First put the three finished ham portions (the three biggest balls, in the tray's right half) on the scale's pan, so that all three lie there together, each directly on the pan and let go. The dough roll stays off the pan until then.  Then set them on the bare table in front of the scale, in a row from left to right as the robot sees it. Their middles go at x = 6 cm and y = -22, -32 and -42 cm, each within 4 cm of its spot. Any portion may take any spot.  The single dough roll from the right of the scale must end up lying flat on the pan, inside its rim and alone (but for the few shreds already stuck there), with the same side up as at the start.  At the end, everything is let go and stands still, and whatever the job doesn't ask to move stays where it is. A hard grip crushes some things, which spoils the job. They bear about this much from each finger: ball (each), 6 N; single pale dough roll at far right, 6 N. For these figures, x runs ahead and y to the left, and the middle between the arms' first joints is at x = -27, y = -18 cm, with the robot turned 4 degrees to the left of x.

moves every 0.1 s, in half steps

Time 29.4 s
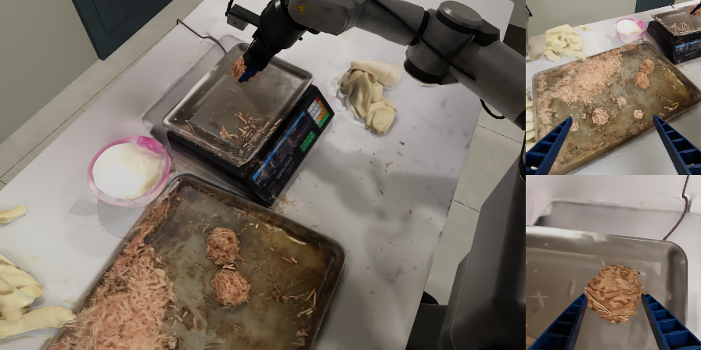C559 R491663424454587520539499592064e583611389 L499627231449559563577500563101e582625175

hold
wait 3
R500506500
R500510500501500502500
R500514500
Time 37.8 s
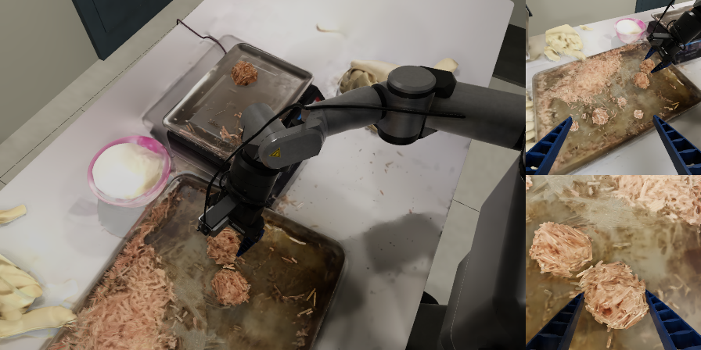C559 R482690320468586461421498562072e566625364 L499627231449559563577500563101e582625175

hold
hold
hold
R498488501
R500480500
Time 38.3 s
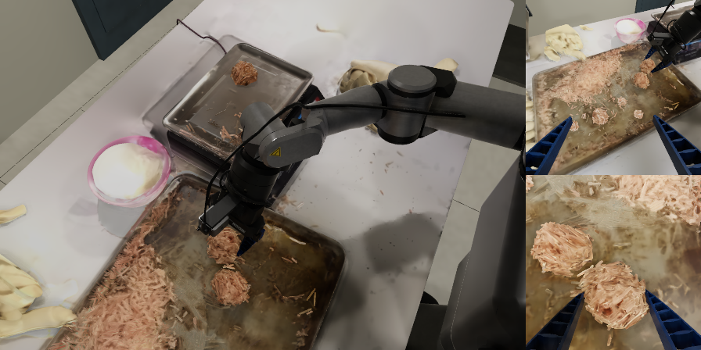C559 R482689320468587461421499562072e567624366 L499627231449559563577500563101e582625175

R517448521498512501500
R537422545498522501500
R544412559503522501500
R544412554503522501500
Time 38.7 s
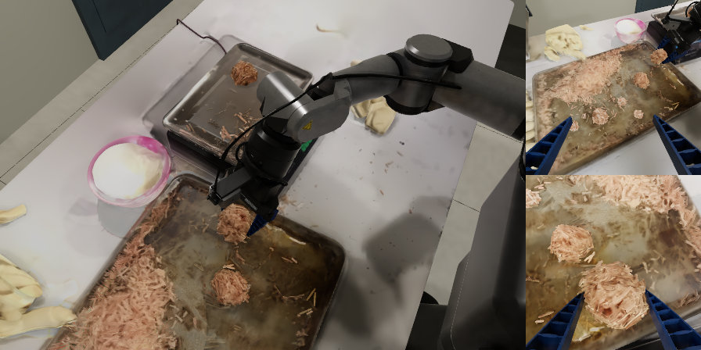C559 R490674328463587466432500573072e574617378 L499627231449559563577500563101e582625175

R541410554501522502500
R543410557501522502500
R544410554501522502500
R544410554502522504500
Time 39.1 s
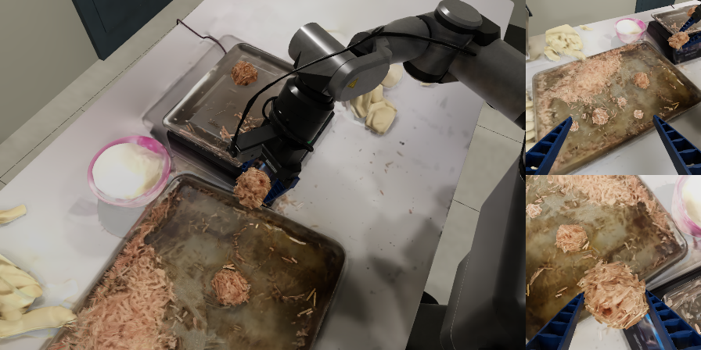C559 R499657340458587473446500584072e583607389 L499627231449559563577500563101e582625175

R542410555502522504500
R542410555501524502500e556430529
R524444531501514502500e536450516
R504480513
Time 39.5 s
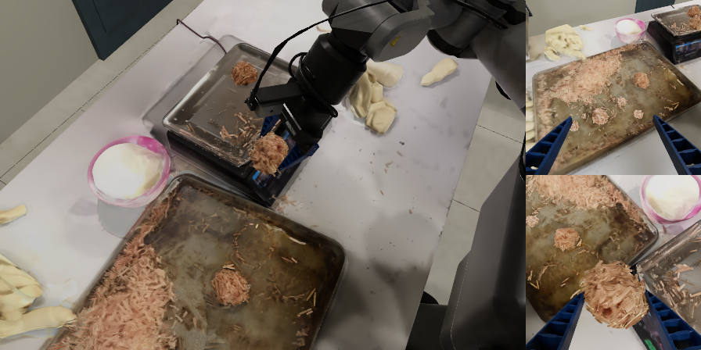C559 R506643348455587479457499590072e592598394 L499627231449559563577500563101e582625175

hold
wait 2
R485516561498522501500e514504511
R467558709497568499500e546512531
R488594836499602498500e573518545
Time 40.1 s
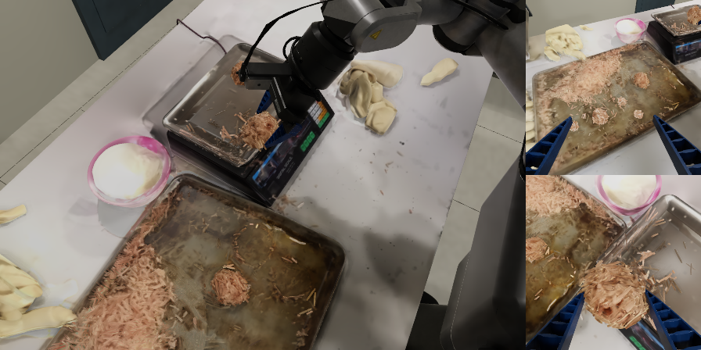C559 R501647365450586487476500597072e595599396 L499627231449559563577500563101e582625175

R511568727501566497500e550512530
R527544640503540496500e530508517
R510518564500520500500e512504507
R512512539502510499500
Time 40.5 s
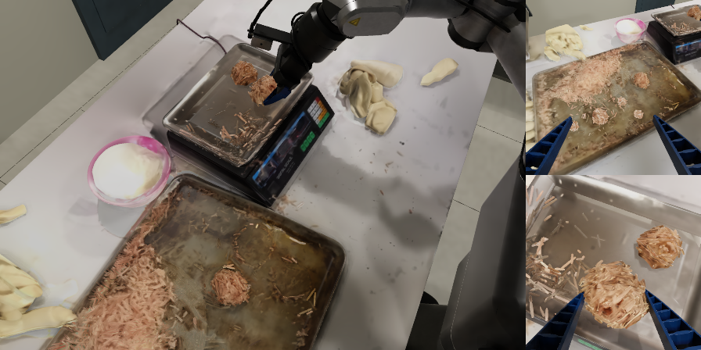C559 R504658403450586508515499599072e603600401 L499627231449559563577500563101e582625175

hold
hold
hold
hold
R500514500
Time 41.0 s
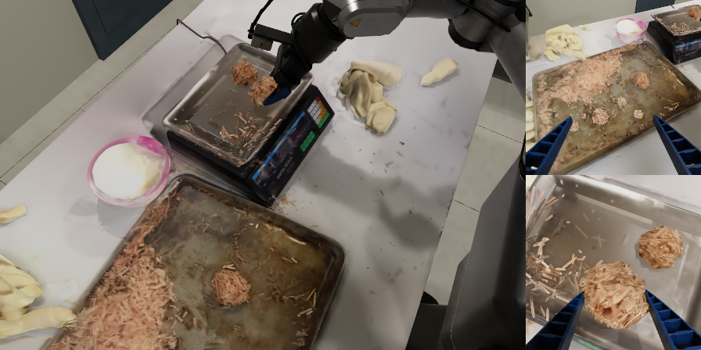C559 R504658403450586508514499599072e603601401 L499627231449559563577500563101e582625175

R500524500
R502532499
R502532499499500498500
R501522497
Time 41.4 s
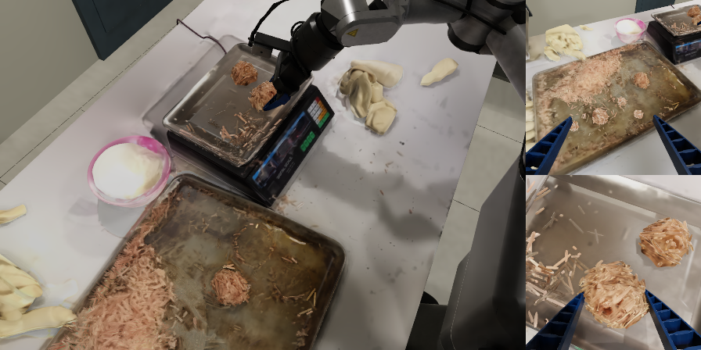C559 R504664403450586508515499599072e603603401 L499627231449559563577500563101e582625175

R500512496
R499508498
R499508498500498500522
R499504498499498498522
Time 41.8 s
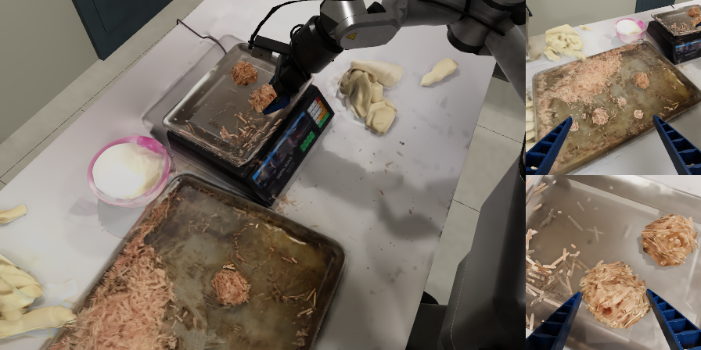C559 R504665403450586508514499599081e603603402 L499627231449559563577500563101e582625175

R499498498499500498513
R501496497
R498478496
R499462498
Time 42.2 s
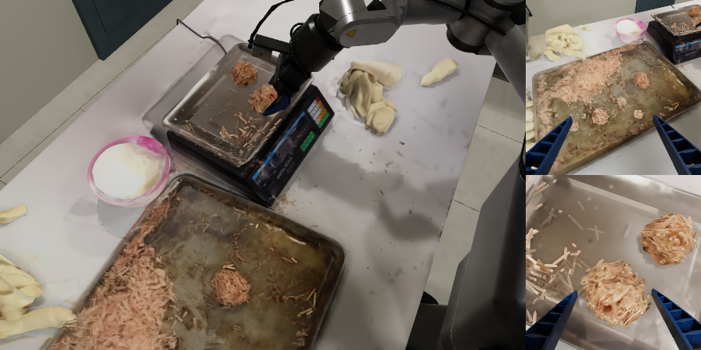C559 R505663403451587508514499599094e602602401 L499627231449559563577500563101e582625175

R478432473501494502505
R462414449501488502505
R449402431499484503500
R451402435499486503500
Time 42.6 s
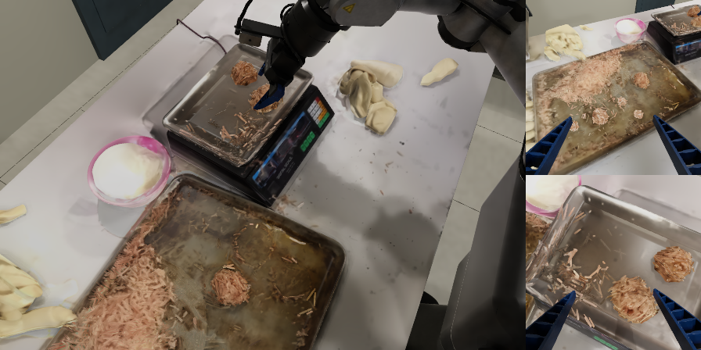C559 R498647393451587504507499600098e595597396 L499627231449559563577500563101e582625175

R453402434499486503500
R453404434499486503500
R471440458501492502500
R490478483e492480484
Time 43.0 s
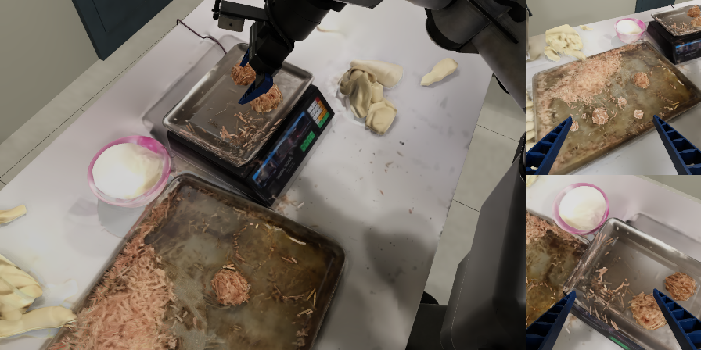C559 R491633383450586500499499600098e587591388 L499627231449559563577500563101e582625175

hold
hold
hold
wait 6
R490512483500496500500e491504495
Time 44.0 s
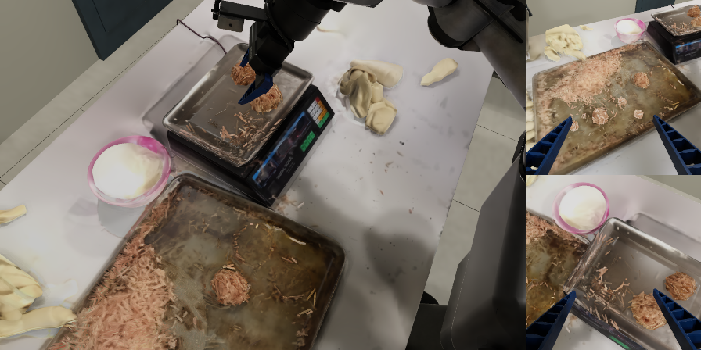C559 R491633383450586500499499600098e586590386 L499627231449559563577500563101e582625175

R462544434505488502500e471514481
R435590360509476505500e446530461
R435630289509462505500e430544442
R458652241504452505500e426552429
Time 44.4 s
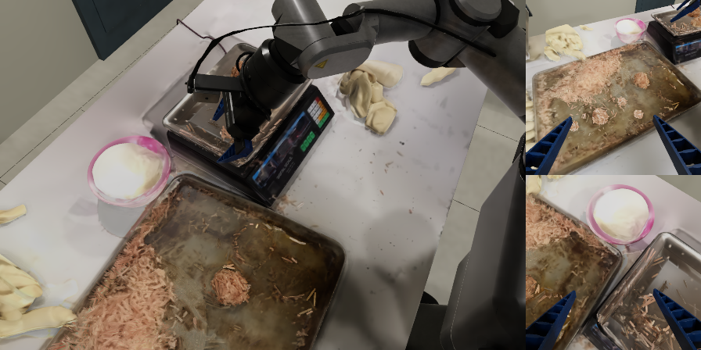C559 R478651352445584495481494598098e577596378 L499627231449559563577500563101e582625175

R497656215497446504500e434556423
R538644222492446502500e446554424
R561614271490456498500e461546437
R555572356494472496500e478530458
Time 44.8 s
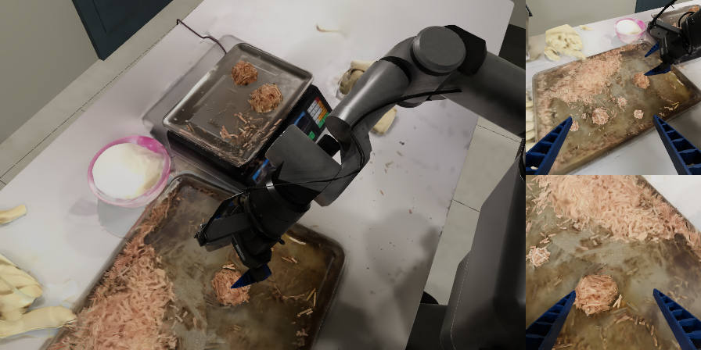C559 R484675302449582473450498587098e567605365 L499627231449559563577500563101e582625175

R528530442496488497500e492512484
R507510488
R502504499
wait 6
R502512499
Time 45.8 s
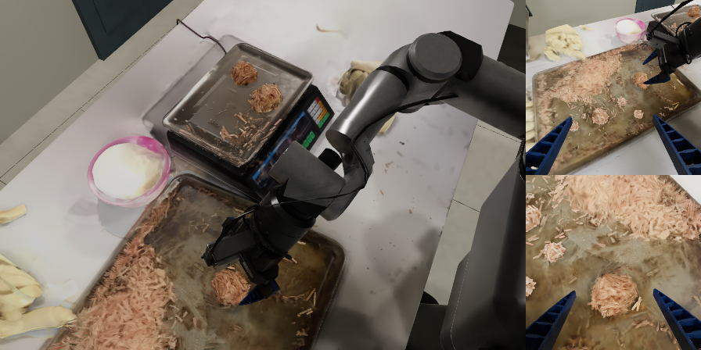C559 R487678298451582470448499585098e566606363 L499627231449559563577500563101e582625175

R502524499
R504528498
R504526498
R504522498
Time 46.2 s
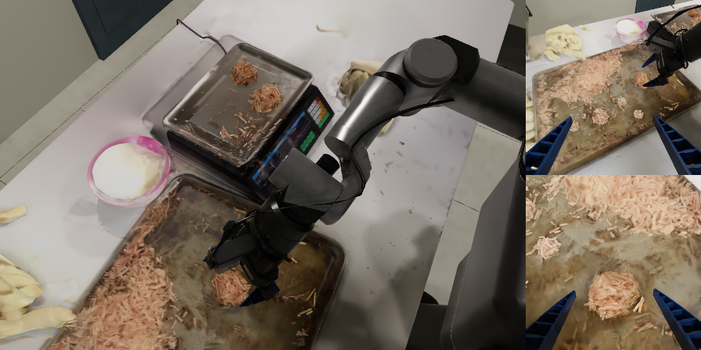C559 R487683298451582470448499585098e565609364 L499627231449559563577500563101e582625175

R504520498
R503518496
R503516496
R501514497501500502495
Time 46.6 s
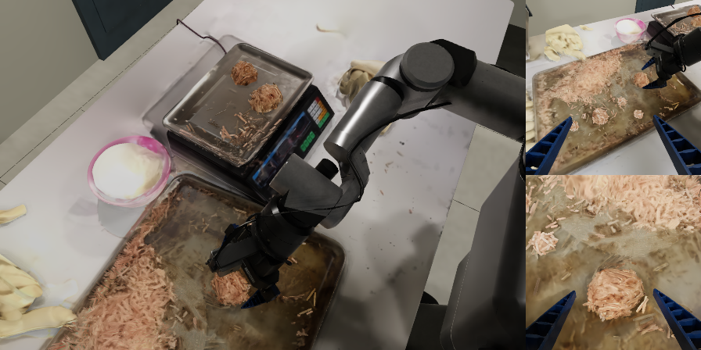C559 R487686298450582470448499585097e565610363 L499627231449559563577500563101e582625175

R500514500501500502495
R503514496500498500495
R501512497
R499510498
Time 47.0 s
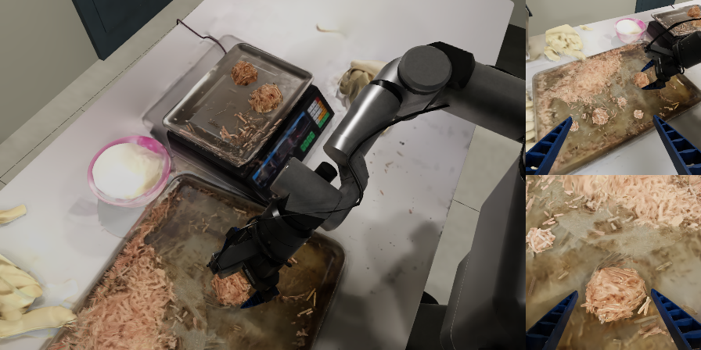C559 R487689298450581470447499585092e565612363 L499627231449559563577500563101e582625175

R500508500
R500508500
R499508498
R499508498
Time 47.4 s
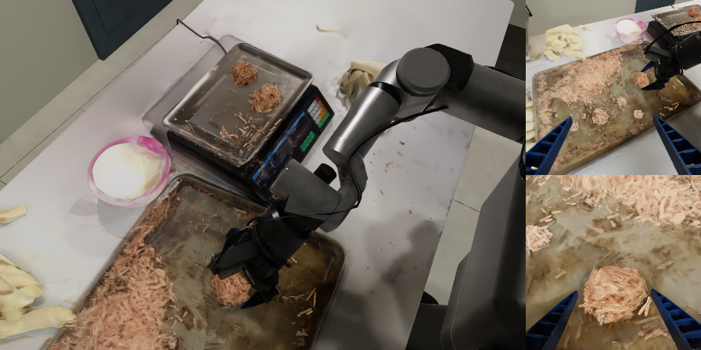C559 R487690298450581470447499585092e565612363 L499627231449559563577500563101e582625175

R499506498
R500508500
R500506500
R500504500500500500495
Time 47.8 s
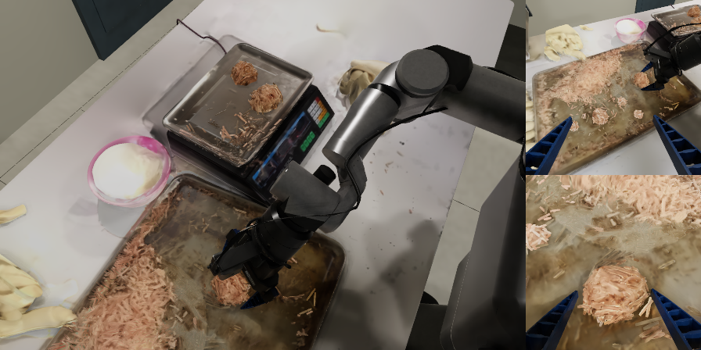C559 R487691298450581470447499585091e565613363 L499627231449559563577500563101e582625175

R500502500500500500495
R500502500500500500495
R500502500502500499495
R500502500502502499495
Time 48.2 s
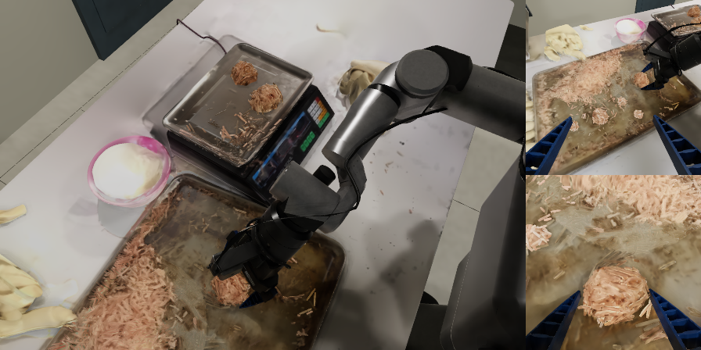C559 R487691298450581470447499585085e565613363 L499627231449559563577500563101e582625175

R503502501502502499495
R503502501500500500495
R501502502500500500495
R501502502500500500495
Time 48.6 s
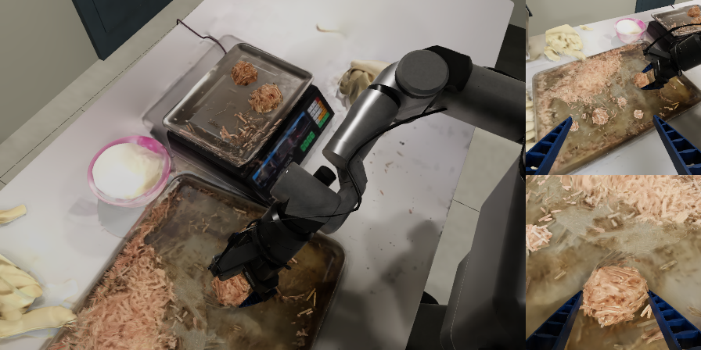C559 R487691297450581470447499585079e565613363 L499627231449559563577500563101e582625175

R501502502500500500495
R501502502500500500495
R499502503500500500495
R499502503502500499495
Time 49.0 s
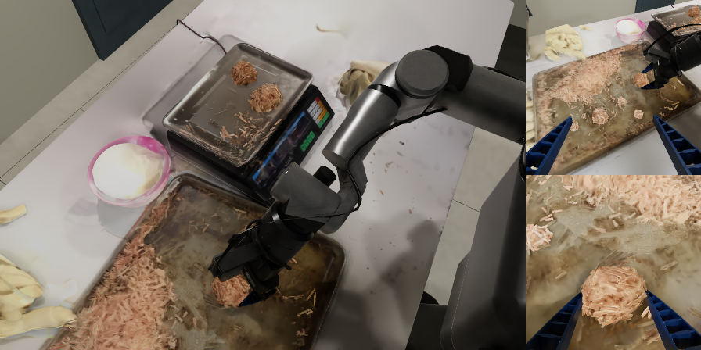C559 R487691297450581470447499585074e565613363 L499627231449559563577500563101e582625175

R500502504499502498495
R500502504500502500495
R499502503500502500508
R501496502
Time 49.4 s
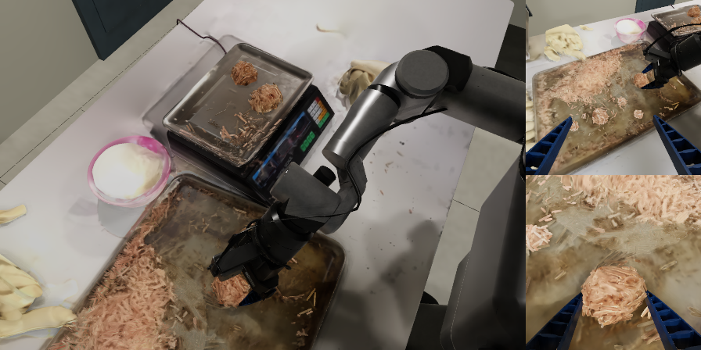C559 R487691297450581470447499585073e565613363 L499627231449559563577500563101e582625175

R501490502
R501490502
R497490499
R496492497
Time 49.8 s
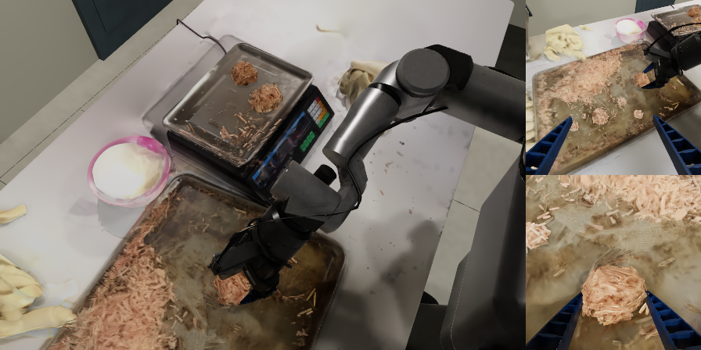C559 R488691298451582471448499585073e565613363 L499627231449559563577500563101e582625175

R496492495
R496492495
R496492495
R496492495
R496494497
R499496498
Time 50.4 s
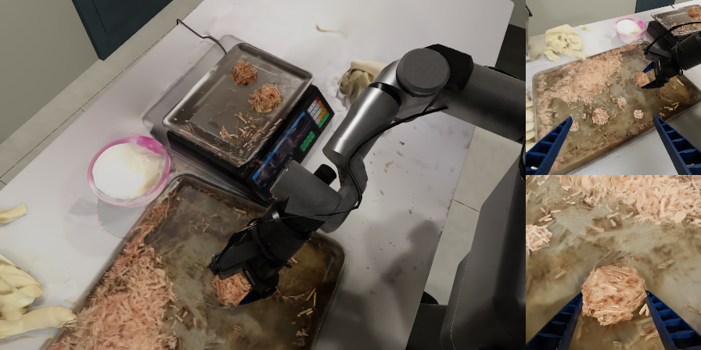C559 R487690298450582470448499585073e565613363 L499627231449559563577500563101e582625175

hold
hold
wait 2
R500488500
R500478500502498499500
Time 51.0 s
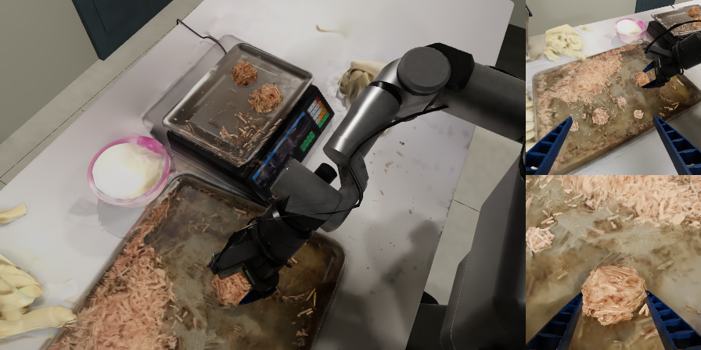C559 R487689297450582470447499585073e565611364 L499627231449559563577500563101e582625175

R483450526502504499500
R469428550500512500500
R458414565501516502500
R460416561500514500500
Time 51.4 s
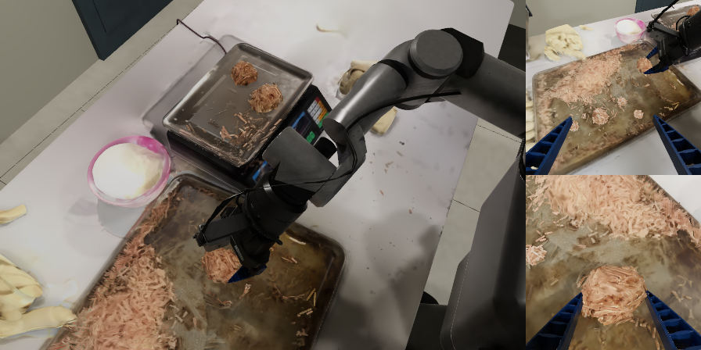C559 R482675307449582474453499588073e567605365 L499627231449559563577500563101e582625175

R460414559500514500500
R460416561501516502500
R462416560501516502500
R462416560500514500500
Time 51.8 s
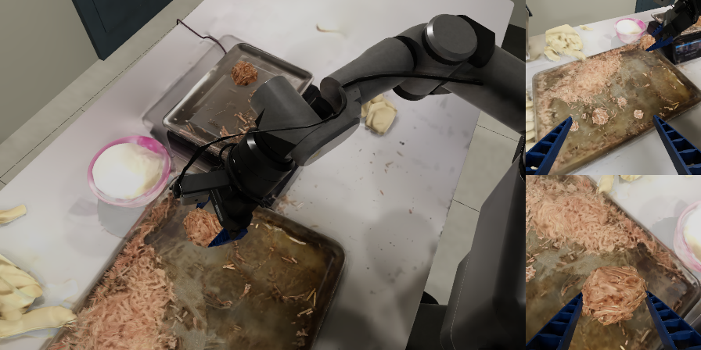C559 R474658319447582480462499593073e568599365 L499627231449559563577500563101e582625175

R475448536498508501500
R491484509
R502504499
R502504499
R502504499
R502504499
R502504499
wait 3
R481496586499518503500e508512527
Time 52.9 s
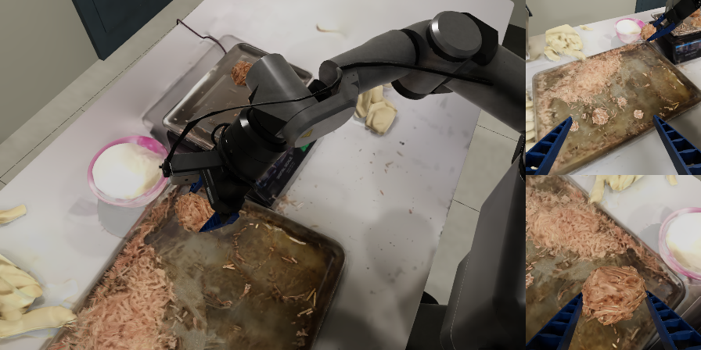C559 R471653324445581481466499594073e568598366 L499627231449559563577500563101e582625175

R467498793497556504500e537540587
R476500757497550504500e534532575
R533532824496562497500e551540589
R532524702499536498500e535528554
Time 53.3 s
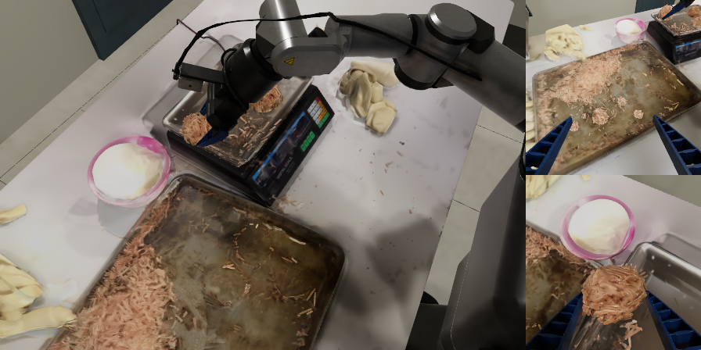C559 R470655379441581501501499600073e574604379 L499627231449559563577500563101e582625175

R557534721501544493500e539526554
R529516584499518498500e517514521
R517508554500512500500
hold
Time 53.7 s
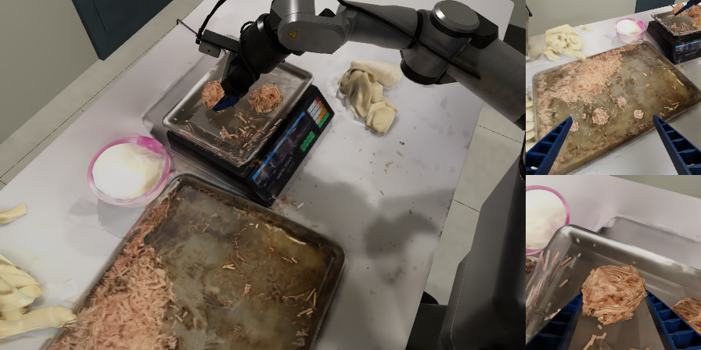C559 R476659398443582509515499599073e579607385 L499627231449559563577500563101e582625175

R497496499
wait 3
R500510500
R500522500
R504532503
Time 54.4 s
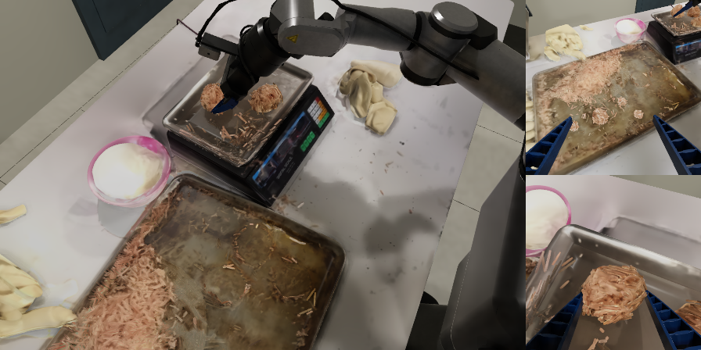C559 R475661397442581509514499599073e579609385 L499627231449559563577500563101e582625175

R504532505
R504524505
R503516505
R503508505499500498522
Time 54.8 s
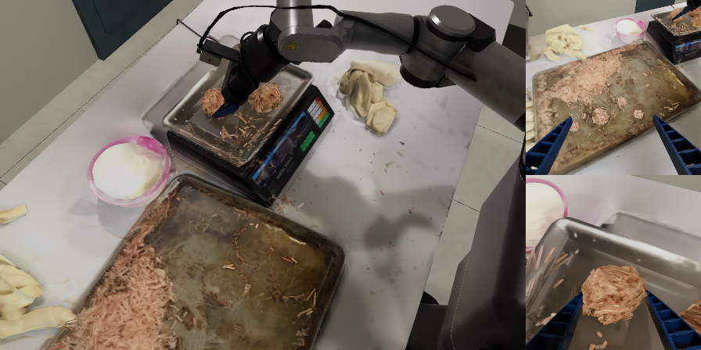C559 R475664398443581509514499599077e579610386 L499627231449559563577500563101e582625175

R502506504499500498522
R503500501499500498512
R503498501
R503480501
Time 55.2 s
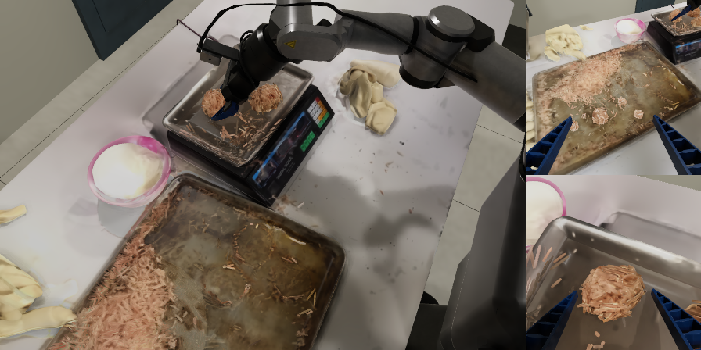C559 R476664398443582508514500599093e580610386 L499627231449559563577500563101e582625175

R502466499
R520448504501496502500
R542440509501494502500
R532460511
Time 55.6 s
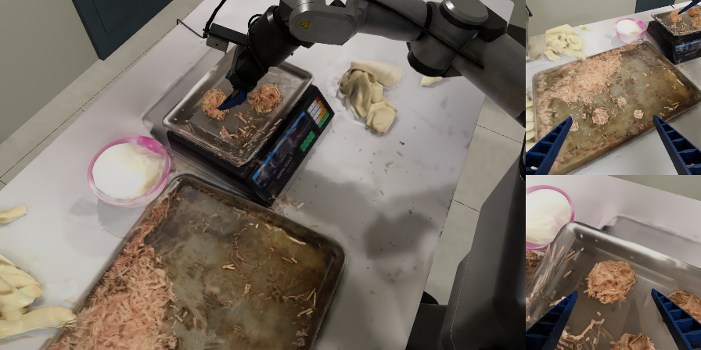C559 R479655398443582507512500599093e583606389 L499627231449559563577500563101e582625175

R511486504
R503502501
R504502503
R504502503
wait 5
R526498508501498493500e512488507
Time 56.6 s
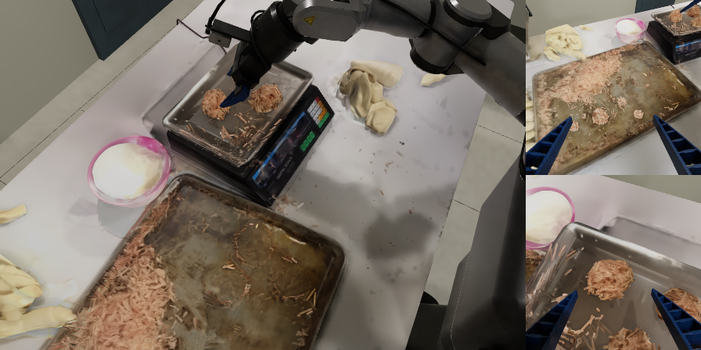C559 R482654399443582506511500599093e586605391 L499627231449559563577500563101e582625175

R586496519501492479500e548466530
R639496527500490471500e580450546
R625502525500494476500e574458538
R560502514501498488500e535480517
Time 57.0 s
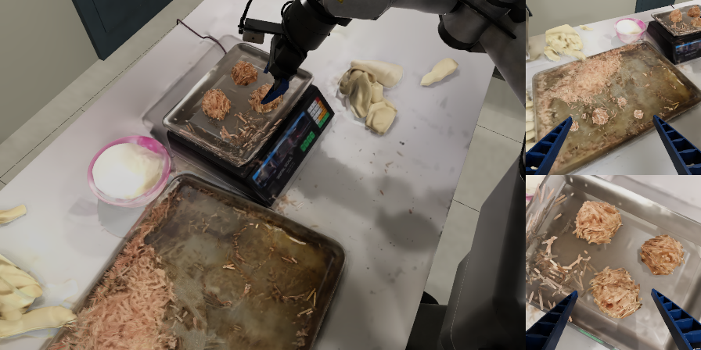C559 R504654403457590503506499600093e597598397 L499627231449559563577500563101e582625175

R512498501
R499496498
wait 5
R500510500
R500520500
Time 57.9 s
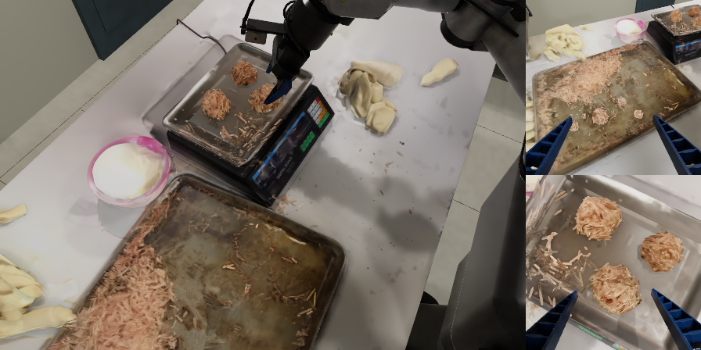C559 R504654402457590503505499600093e597597397 L499627231449559563577500563101e582625175

R501526502
R502524504
R501522502
R501520502
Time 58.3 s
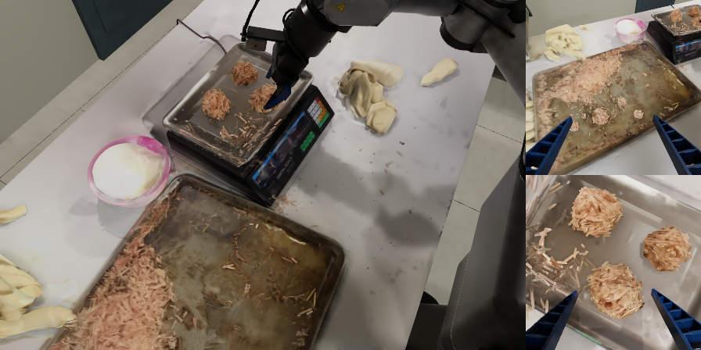C559 R504659402457590503505499600093e598599398 L499627231449559563577500563101e582625175

R501514502
R501514502500502500495
R499514503500500500495
R501514502
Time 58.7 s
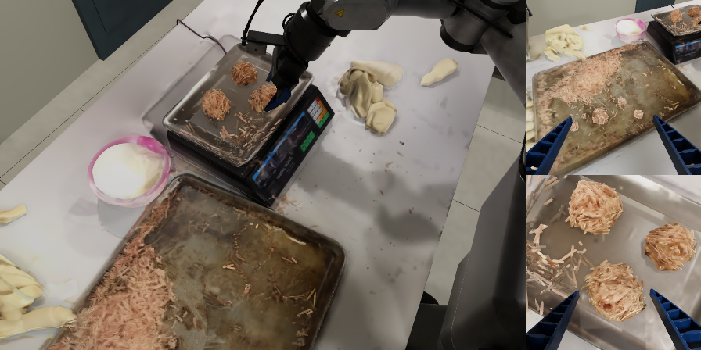C559 R505661403458591503505499600090e598600398 L499627231449559563577500563101e582625175

R498512501
R500512500
R500512500
R500512500
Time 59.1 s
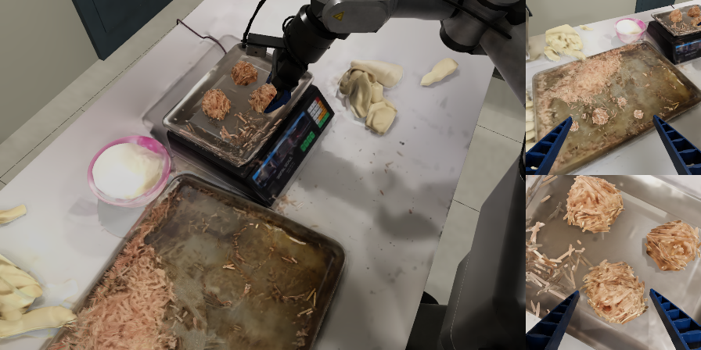C559 R505663403458591503505499600089e598601399 L499627231449559563577500563101e582625175

R498512501
R500512500
R499510498
R499510498
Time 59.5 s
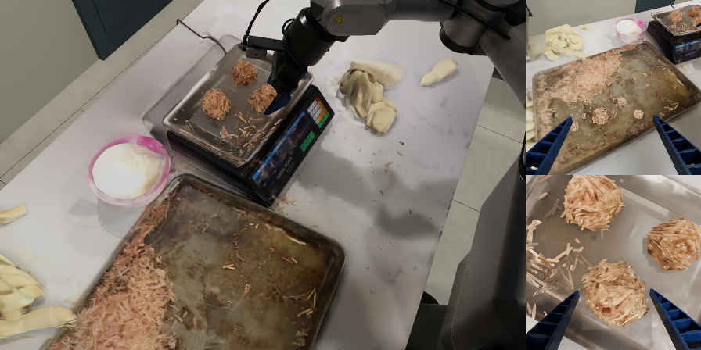C559 R505664403458591503505499600089e598601399 L499627231449559563577500563101e582625175

R498508501
R500508500500502500495
R499504498500500500495
R499504498500500500495
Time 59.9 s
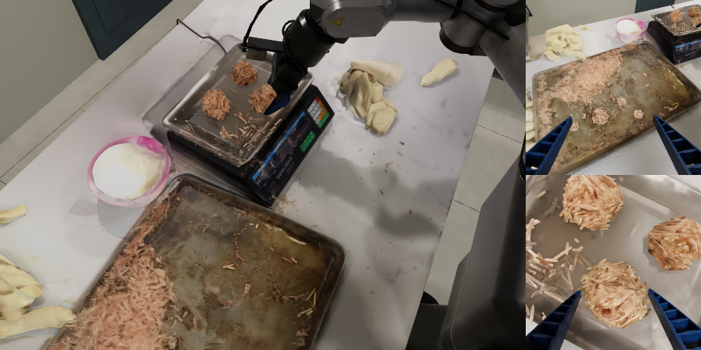C559 R505665403458591503505499600085e598602399 L499627231449559563577500563101e582625175

R498504501500500500495
R498502501500500500495
R500502500500500500495
R500502500500500500495
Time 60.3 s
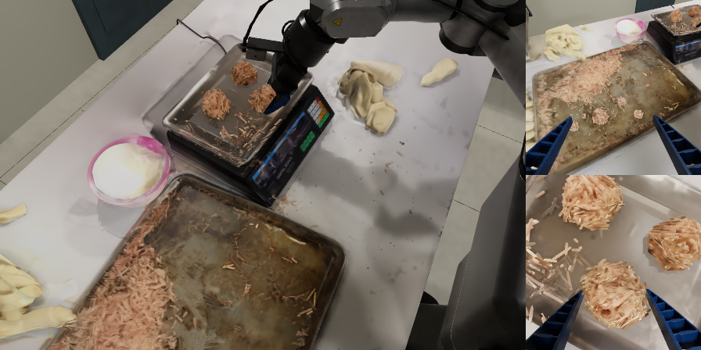C559 R505665403458591503505499600079e598602399 L499627231449559563577500563101e582625175

R500502500500500500495
R500500500500500500495
R500500500500500500495
R500500500500500500495
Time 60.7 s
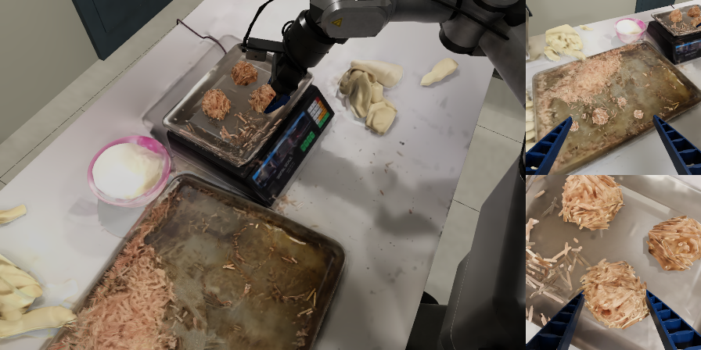C559 R505665403458591503505499600073e598602399 L499627231449559563577500563101e582625175

R500500500500500500495
R500500500500500500495
R500500500500500500495
R500494500500500500508
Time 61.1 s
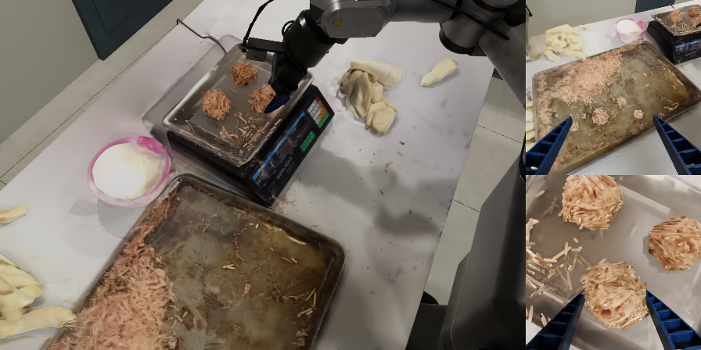C559 R505665403458591503505499600072e598602399 L499627231449559563577500563101e582625175

R500488500
R500488500
R497492499
R497494499
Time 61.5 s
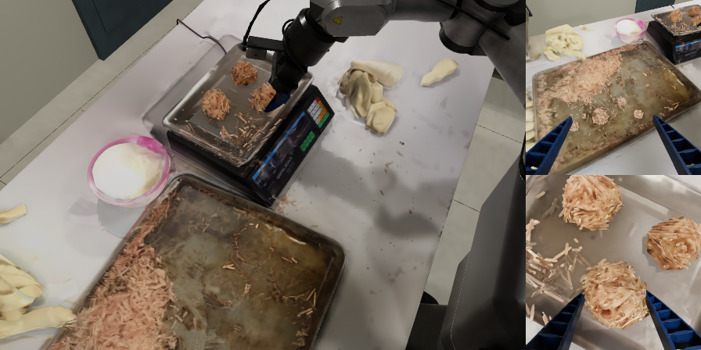C559 R505664403458591503506499600072e598601399 L499627231449559563577500563101e582625175

R499494498
R499494498
R499496498
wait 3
R500488500
R501480502498500501500
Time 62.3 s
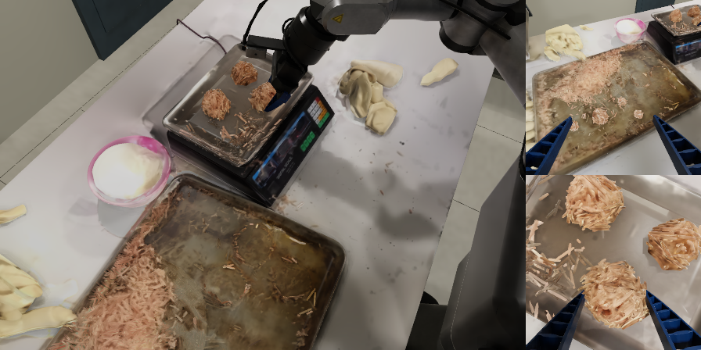C559 R505664402458591503505499600072e598601399 L499627231449559563577500563101e582625175

R526446485499486503500
R553420468501472502500
R561404460501466502500
R561406460501464502500
